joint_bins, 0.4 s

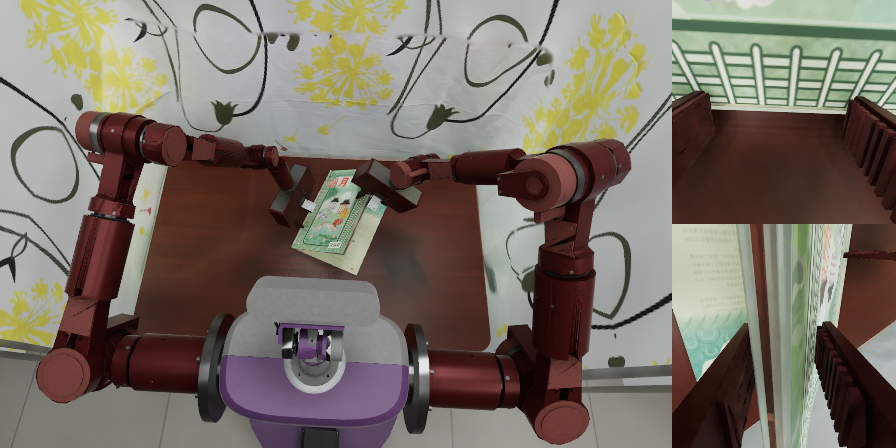R joints 46 99 -58 -97 -3 -16 48, 472 -94 134, 16 41 -90, 32 84 44, 27. L joints 155 -99 -101 -79 -12 -33 -72, 458 80 22, -8 -21 -97, -94 35 0, 60. Camera -33 -27 1157, 38 1 -92, 5 -100 1

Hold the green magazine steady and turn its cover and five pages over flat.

132 132 131 136 130 119 132 72 128 128 128 128 128 128 128 167
